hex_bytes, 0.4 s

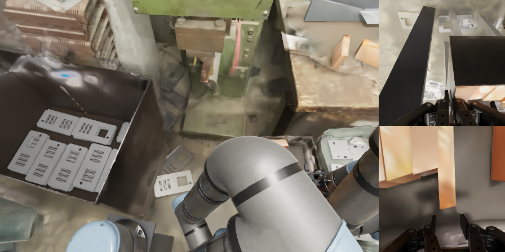R 411 896 163, -5 100 1, 7 -1 100, 44. L 250 860 -10, 65 76 -1, 1 0 100, 6. Camera 762, -6 88 47, 100 7 0

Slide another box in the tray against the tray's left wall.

83B81F7FB8108076BBD88800800800800800800FFF
